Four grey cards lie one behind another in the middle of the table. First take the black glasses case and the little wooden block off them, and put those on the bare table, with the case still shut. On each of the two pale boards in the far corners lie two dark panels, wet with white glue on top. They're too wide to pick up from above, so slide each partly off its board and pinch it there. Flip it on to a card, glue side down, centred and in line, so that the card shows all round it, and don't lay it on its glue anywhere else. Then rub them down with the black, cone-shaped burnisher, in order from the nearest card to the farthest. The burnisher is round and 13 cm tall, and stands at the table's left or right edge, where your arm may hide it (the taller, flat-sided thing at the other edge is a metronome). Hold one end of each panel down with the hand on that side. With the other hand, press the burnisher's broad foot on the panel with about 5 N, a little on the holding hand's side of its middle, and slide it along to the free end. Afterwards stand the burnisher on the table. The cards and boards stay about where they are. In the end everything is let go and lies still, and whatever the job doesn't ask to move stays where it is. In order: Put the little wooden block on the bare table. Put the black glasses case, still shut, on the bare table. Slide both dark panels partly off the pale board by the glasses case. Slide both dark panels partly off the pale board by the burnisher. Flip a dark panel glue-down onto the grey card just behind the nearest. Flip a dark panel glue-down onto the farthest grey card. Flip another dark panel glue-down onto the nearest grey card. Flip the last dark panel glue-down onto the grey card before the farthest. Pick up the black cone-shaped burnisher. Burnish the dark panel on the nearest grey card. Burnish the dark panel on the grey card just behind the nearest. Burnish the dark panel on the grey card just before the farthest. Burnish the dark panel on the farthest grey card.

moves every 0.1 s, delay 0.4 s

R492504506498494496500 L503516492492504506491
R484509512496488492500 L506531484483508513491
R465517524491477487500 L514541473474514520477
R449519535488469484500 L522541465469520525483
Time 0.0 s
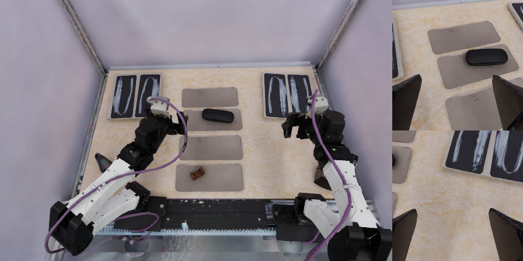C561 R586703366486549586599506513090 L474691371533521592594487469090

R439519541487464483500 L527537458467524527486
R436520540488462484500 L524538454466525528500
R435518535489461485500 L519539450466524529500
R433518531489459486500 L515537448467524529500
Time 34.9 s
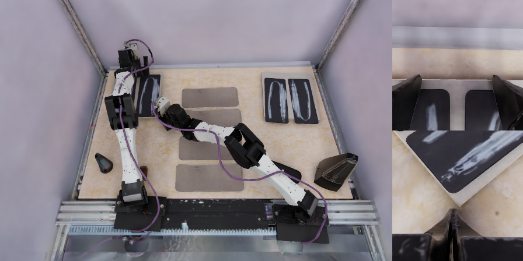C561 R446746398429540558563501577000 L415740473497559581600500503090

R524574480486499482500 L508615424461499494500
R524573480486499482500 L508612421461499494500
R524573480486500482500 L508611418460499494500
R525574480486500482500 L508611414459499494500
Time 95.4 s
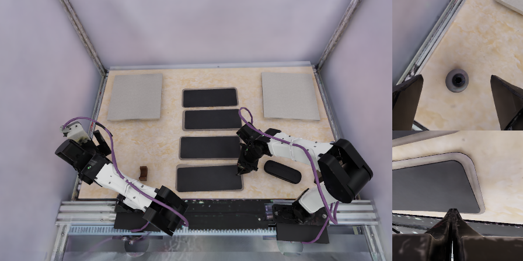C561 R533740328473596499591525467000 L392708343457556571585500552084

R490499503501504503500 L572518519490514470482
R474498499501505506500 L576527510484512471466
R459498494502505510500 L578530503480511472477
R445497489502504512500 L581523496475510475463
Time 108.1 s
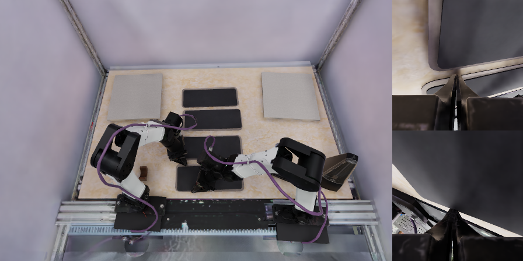C561 R487747313444583498579552468000 L480748344534594496592467520000

R501503508 L501501501501499500500
R501503508
R501503508
R501503508
R501503508
R501503508
R501503508
R501503508
R501503508
R501503508
R501503508
R501503508
R501503508
R501503508
R501502508 L498503502
R501502508 L497504502501499502500
R501501510 L496505502
R501501512 L496506502501499503500
R501501514 L496506502501499503500
R501501515 L496506502501499503500
R501501515502502498500 L496506502501499503500
R501501516503502498500 L496506502501500503500
R501501515503503499500 L496506502501499503500
R501501515504503499500 L496506502501499503500
R501501513504503499500 L497505502
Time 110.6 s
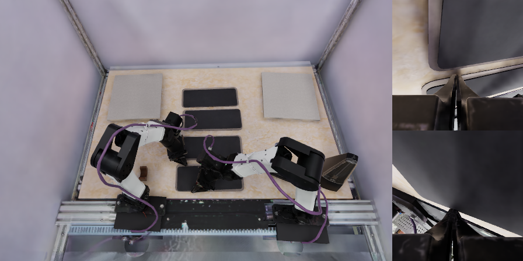C561 R487747313445583496580552468000 L480748344534594496592467520000

R501501511504503499500 L498504502501499502500
R501501508504503499500 L499502501501499501500
R502501505504503499500 L500501501501499500500
R502501505504503499500
R502501505504503498500
R503502505504503498500
R502501505504503498500
R502501505504504499500
R502501505504504498500
R502501506504504498500
R503501506504504498500
R502501507504504498500
R502501507504504498500
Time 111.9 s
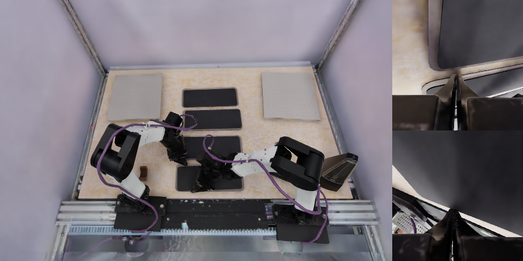C561 R487747313445583495580551469000 L480748344534594496592467520000

R502501506504504498500
R502501506504504499500
R502501506504504499500
R502500507504504498500 L498503502501499501500
R502499507504504498500 L496505502501499502500
R502498507504503498500 L496505502501499503500
R502497507504503498500 L496506502501499503500
R502497506504503498500 L496506502501499503500
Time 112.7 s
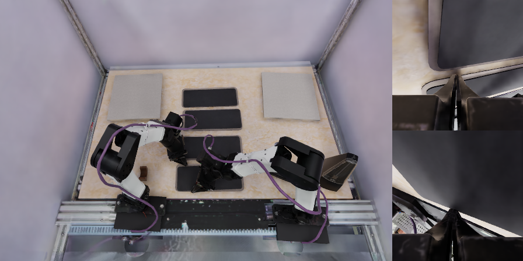C561 R487747313445583495580552469000 L480748344534594496592467520000

R502497506504503498500 L495506502501499503500
R502497506504503498500 L496506502501499503500
R502497506504503498500 L496506502501499503500
R502497506504503498500 L496506502501499503500
R502497506504503498500 L496506502501499503500
R502497506503503498500 L495506502501499503500
R502498506502503499500 L496506502501499503500
R501498505502503499500 L497505502
R500499503 L497504502501499502500
R499499502 L499503501501499501500
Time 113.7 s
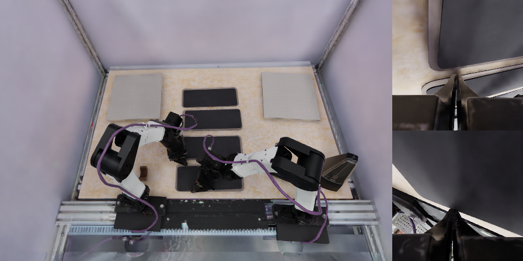C561 R487747313445584497580551469000 L480748344534594496592467520000

R499499502 L500501501501499500500
R499499501
R498499501 L500502501
R499499501 L500502501
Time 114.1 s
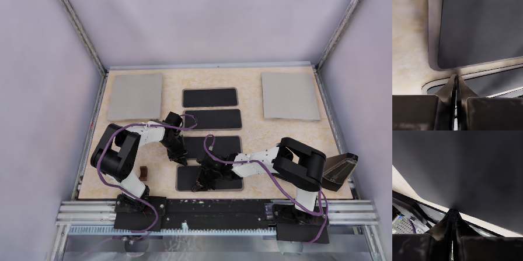C561 R488747314446584500580551468000 L480748344534594496592467520000

R498499501 L500502501
R498499501 L500502501
R498499501 L500502501
R498499501 L500502501
R499499500 L499502501
L500502502
L500502501
hold
L500502501
L500502501
R502499499499500500500 L499499499500499500500
R504498498499500498500 L498496496498499501500
R505491497 L497487495
R506484495498498497500 L497478493497500501500
R507475495497497498500 L494465495498500501514
R506468493496494500500 L492453497500501500509
R509467496496493501500 L483438506508499497539
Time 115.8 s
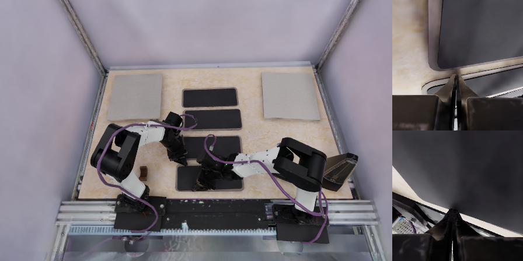C561 R488747315447585501580550467000 L480748344534594496592467520000

R511466500497492503500 L472429512513497495530
R516470502497491502500 L460425517519494494540
R520474503496491502500 L454424520524494495537
R524479500495491501500 L444440520528494498539
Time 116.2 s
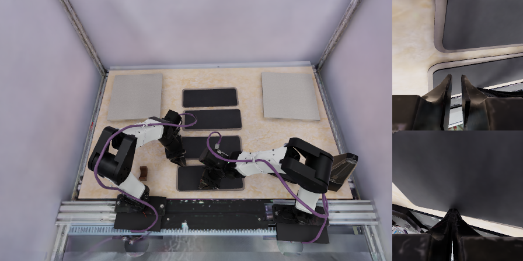C561 R496745317458591506584541465000 L478740343532595495593470520018

R526481498494491501500 L436454518532494501522
R528484495493490500500 L425471513533492506507
R529485494492490500500 L420482510534491511500
R529486493492490501500 L416488506533490518500
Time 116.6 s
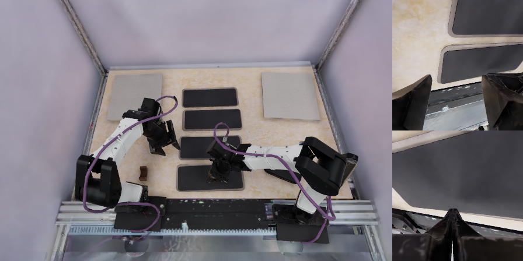C561 R506742324465593509586536465000 L463720351534592521590461522078

R530486492491490501500 L414486507533488524500
R527486493491491503500 L415482503531488531500
R524485495492492504500 L416478500529488535500
R515490495493493507500 L421475491523489536500
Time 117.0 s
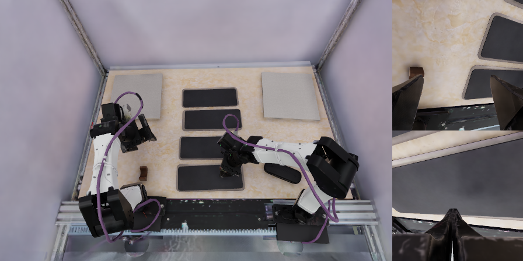C561 R520740328473596508589528465000 L435715353518584551589464529084

R508493494493493508500 L423473484518488535500
R497497491493493510500 L440475484513490528500
R489499489493494511500 L456479487510493521500
R482497488494494512500 L477481498508499514500
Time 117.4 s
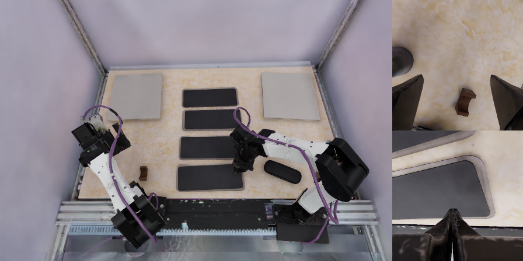C561 R532740331481598506591520464000 L412715349487574566589479541084

R479494490495494513500 L489482505507502509500
R476491493495495513500 L496483509507504507500
R475490494496495514500 L498484509506504506500
R476490493495495513500 L499485509506503505500
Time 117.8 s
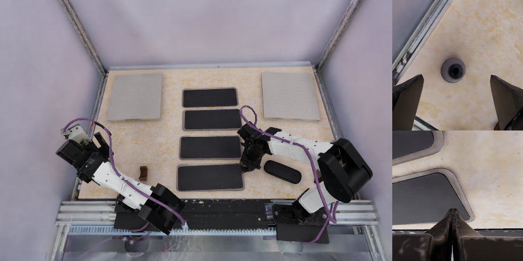C561 R539742331484599504592516463000 L393713341460563566584496555084

R476490493495495513500 L499485508506503505500
R477490493495495513500 L499486507506502504500
R478491493495496512500 L499489505505502503500
R481492493495497510500 L500494504503501501500
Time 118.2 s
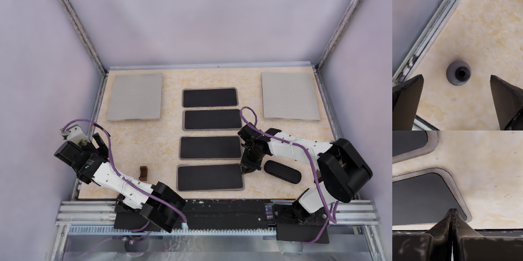C561 R539742331484599504592516464000 L392712341458561567584499554084

R485493494496498508500 L500497502
R488494495497498506500
R492495496498499504500
R495497498498499503500
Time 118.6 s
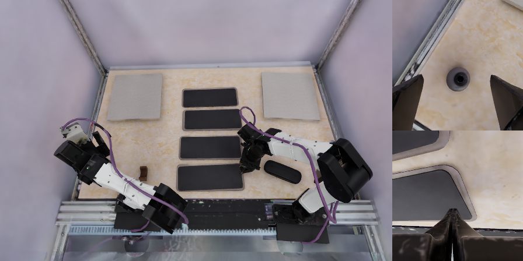C561 R537742330480598502592520466000 L392709342458556571586499552084

R498498499
hold
R502501500
R503501500
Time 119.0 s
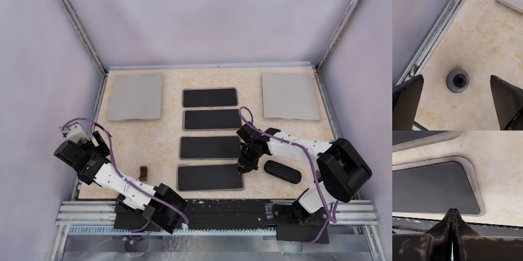C561 R533740329474597499591524467000 L392709343458556571586499551084

R503501500
R503501500
R503501500
R503501500
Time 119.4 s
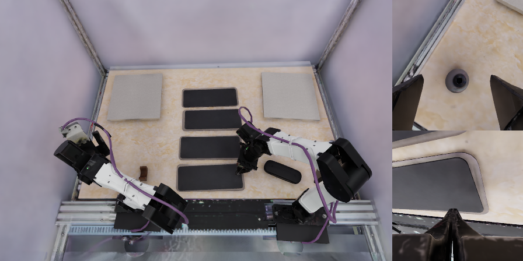C561 R533740329472596498591525467000 L392709343458556571586499552084

R502501500
R502501500
R502505502501500499500 L494503502501499503500
R502509505502500500500 L489506505502499506500
R503514503501500500500 L487524507503499507500
R504518500500501499500 L488543507502499505500
R505516497 L493555506
R503511497 L494551506501499502500
R502506499 L494540506501499502500
R501505499 L495532506501499502500
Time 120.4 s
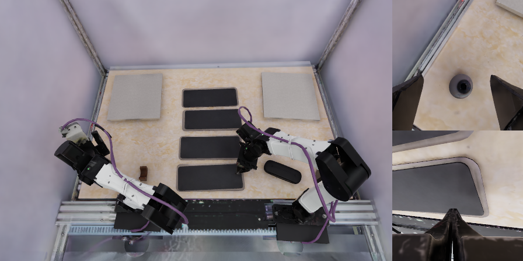C561 R533741330472596499591526468000 L390711344455553572585501552084

R502505499 L497522504501500502494
R502505498 L499517503501500501494
R503505498 L500510501501500501487
R502503499 L501508500500500501491
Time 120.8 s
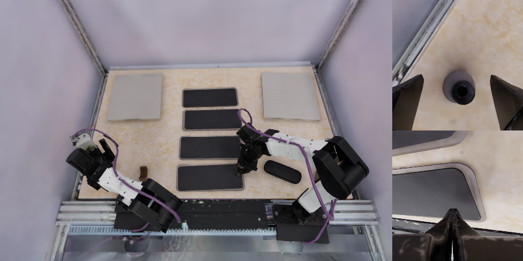C561 R533743329473596499591525467000 L390729344457556571585499552084

R501502500 L503507499500500500485
L503508498499500500491
L503508498499500500494
L504508498
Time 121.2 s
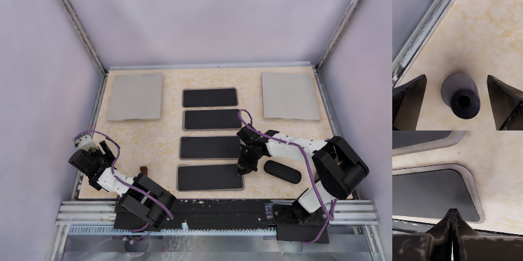C561 R533744329473596498591525467000 L389733345457556571585499552074

L503507498
L502504499
L499500500500500501490
L499499500501500501490
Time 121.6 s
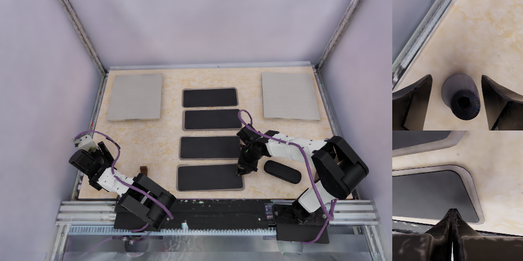C561 R533744329473596499591525467000 L389733345457556571585499552062

L500499500500500500493
hold
hold
hold
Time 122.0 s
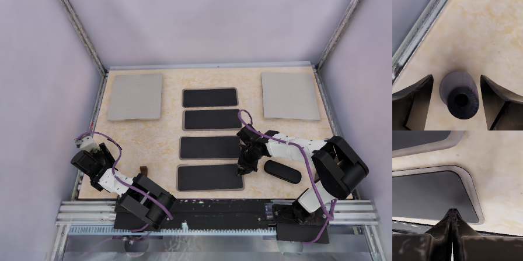C561 R534744329473596499591525467000 L390735345457556571585499552053

L500500500500500500485
L501500500500500500485
L504503498499500498479
L507506496498500496484
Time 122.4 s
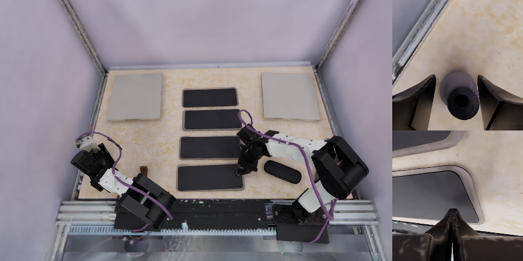C561 R534744329473596499591525467000 L390735345457556571585499552052

L509499494497500494484
L510490494496500493484
L510473494496499493490
L507456496497498495490
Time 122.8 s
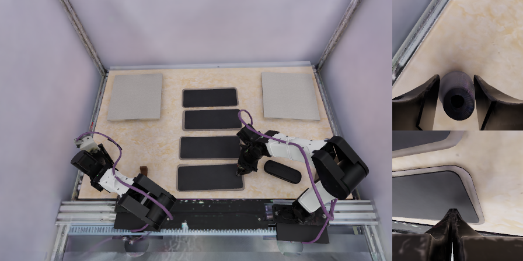C561 R534744329473596499591525467000 L390735345457557570585499552042

L519457501496500496490
L534468504495503494490
L556489509493508492490
L566500510491509491490
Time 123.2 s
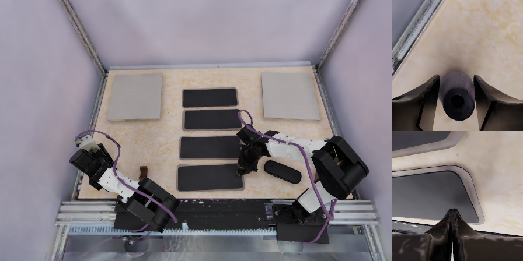C561 R534744329473596499591525467000 L392730344459559569585498553042

L570501511492510493490
L569498512493510496490
L565494510496509498490
L564492510498508500490
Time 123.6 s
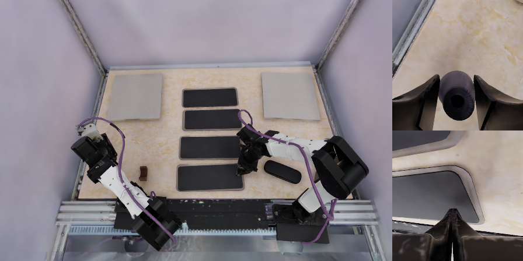C561 R534744329473596499591525467000 L403719349466561572590498544042

L566490506501507500490
L569490505502507500490
L571491500504508500490
L570490499505508500490
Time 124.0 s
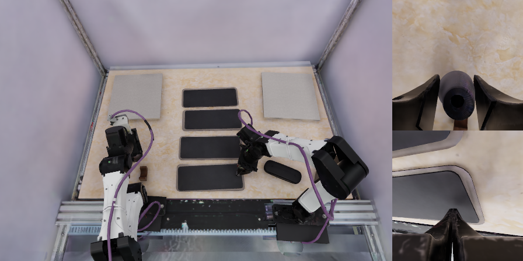C561 R534744329473596499591525467000 L434719354491567574599496516042

L571489495508509499490
L575486494510510497490
L577485489512511495490
L579483486512512493490
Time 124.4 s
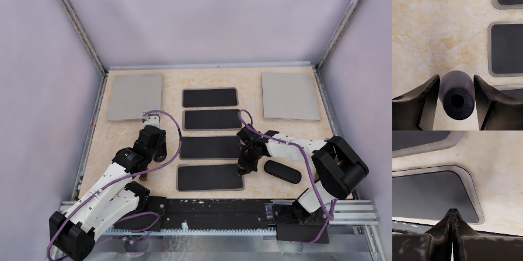C561 R534744329473596499591525467000 L458719352507568573600497494042

L579482480513513491490
L579483475513514490490
L573489476511512489490
L566494479510510489490
